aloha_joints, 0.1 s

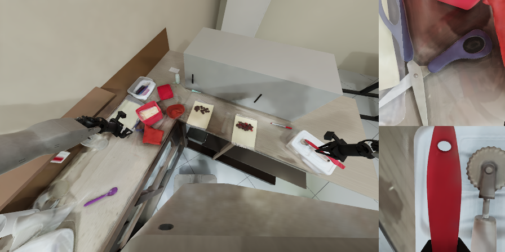R joints 2 -112 55 97 -63 -4 29, 304 -672 129, 21 16 -96, 63 -78 1, 14. L joints -32 98 -8 -105 69 24 14, 440 482 109, 32 -24 -92, -58 -81 1, 88. Torso joints -135. Base. Camera 161 63 741, 43 1 -90, 1 -100 -1
[-0.561, 1.705, -0.142, -1.841, 1.197, 0.424, 0.243, 0.97, 0.032, -1.950, 0.967, 1.694, -1.097, -0.068, 0.499, 0.16, -0.135, 0.000, 0.000, 0.000]

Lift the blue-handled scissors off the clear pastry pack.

[-0.581, 1.638, -0.077, -1.836, 1.137, 0.476, 0.263, 0.98, 0.032, -1.950, 0.967, 1.694, -1.097, -0.068, 0.499, 0.00, -0.135, 0.000, 0.000, 0.000]
